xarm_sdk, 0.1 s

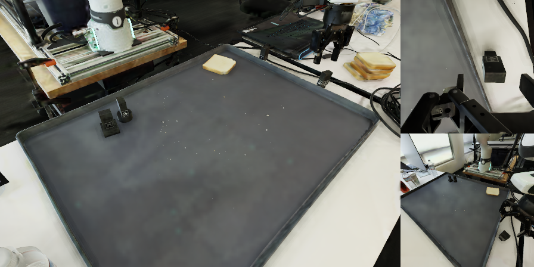R 651 397 88, 17 -9 -98, 33 94 -3, 70. Camera 893 -380 466, -50 48 -72, 67 74 3
arm.set_servo_cartesian([650.7, 397.1, 87.6, -178.3, 11.0, 160.8])
arm.set_gripper_position(673)

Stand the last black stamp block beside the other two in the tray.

arm.set_servo_cartesian([666.5, 404.7, 66.6, -179.9, 12.1, 160.5])
arm.set_gripper_position(667)
